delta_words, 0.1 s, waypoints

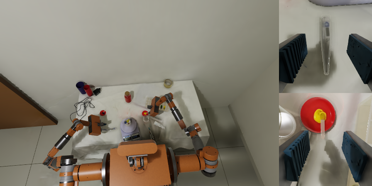R 72 1339 627, -33 94 10, 15 -5 99, 38. L -331 1312 458, 56 82 13, 21 1 -98, 46. Camera 1376, -2 85 52, 100 2 0

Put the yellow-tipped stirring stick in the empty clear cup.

R left 1 down 28 near 2 tipaway 0 close 11 L tipaway 0 open 1
